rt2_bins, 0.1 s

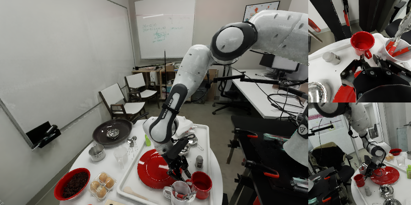R 427 72 59, -64 30 -71, 43 90 0, 40. Camera 424 463 669, 29 -85 -44, -95 -29 -8

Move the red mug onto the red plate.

0 128 128 128 128 128 128 139
